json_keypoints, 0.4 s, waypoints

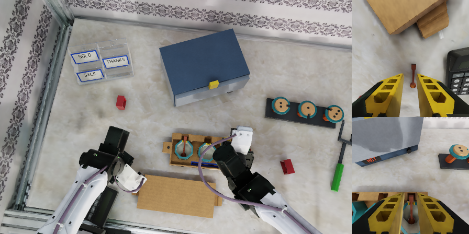R 348 -75 87, 72 1 -69, 1 -100 0, 21. L 228 267 38, 4 -1 -100, -87 49 -4, 21. Camera 188 83 946, 24 3 -97, 13 -99 0
{"right": {"points": [261.2, -75.9, 169.5, 347.7, -54.1, 86.6, 348.1, -95.4, 86.4]}, "left": {"points": [223.0, 268.2, 157.9, 210.4, 277.0, 37.1, 246.4, 256.9, 38.9]}}

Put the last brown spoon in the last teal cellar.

{"right": {"points": [256.0, -80.7, 182.4, 345.1, -56.1, 103.2, 345.6, -97.9, 101.7]}, "left": {"points": [222.6, 264.6, 135.0, 203.4, 275.3, 15.2, 239.8, 254.9, 14.8]}}
